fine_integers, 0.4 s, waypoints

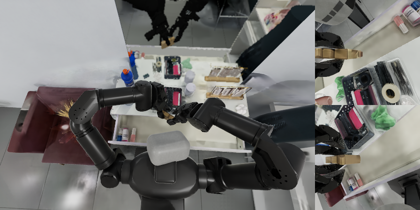R 305 -36 178, 13 41 -90, -85 51 11, 58. L 321 0 148, -27 -25 -93, 86 -51 -11, 24. Camera 58 32 1018, 36 2 -93, 6 -100 0
30467,-3630,17799,-13472,24392,4368,5798,32091,5,14838,25987,15186,-5571,2419

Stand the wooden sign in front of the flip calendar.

30668,-2397,15100,-13484,24411,4398,5820,32072,20,14844,25974,15203,-5568,0
